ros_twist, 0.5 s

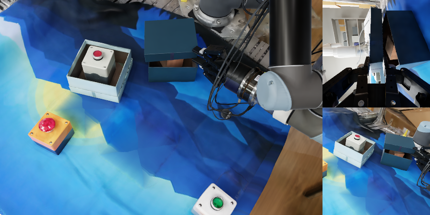R 286 100 124, -12 -97 -19, 2 19 -98, 30. Camera 791 313 743, -43 -27 -86, -60 80 5

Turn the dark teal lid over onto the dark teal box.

twist: {linear: {x: 0.005, y: 0.028, z: -0.004}, angular: {x: 0.00, y: 0.00, z: 0.00}}
gripper: {position: 0.000}
